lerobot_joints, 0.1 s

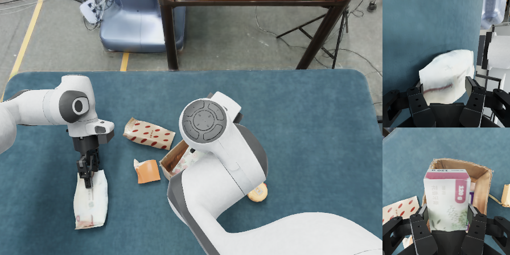R joints 25 0 -2 -138 -19 150 27, 506 -49 213, 28 -6 -96, -54 -83 -11, 57. L joints 32 46 -27 -102 16 89 33, 409 312 42, -79 -10 -60, -59 -9 80, 60. Camera 249 -23 888, 39 3 -92, 6 -100 -1
{"right_j1.pos": 24.7, "right_j2.pos": -0.3, "right_j3.pos": -1.7, "right_j4.pos": -137.7, "right_j5.pos": -18.5, "right_j6.pos": 149.9, "right_j7.pos": 27.3, "right_grip.pos": 67, "left_j1.pos": 32.1, "left_j2.pos": 46.3, "left_j3.pos": -26.6, "left_j4.pos": -101.8, "left_j5.pos": 15.8, "left_j6.pos": 89.2, "left_j7.pos": 32.5, "left_grip.pos": 70}

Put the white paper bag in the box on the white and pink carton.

{"right_j1.pos": 24.3, "right_j2.pos": 5.4, "right_j3.pos": -2.3, "right_j4.pos": -139.9, "right_j5.pos": -22.9, "right_j6.pos": 158.9, "right_j7.pos": 33.4, "right_grip.pos": 67, "left_j1.pos": 31.2, "left_j2.pos": 49.7, "left_j3.pos": -26.2, "left_j4.pos": -97.3, "left_j5.pos": 14.1, "left_j6.pos": 83.8, "left_j7.pos": 31.8, "left_grip.pos": 69}
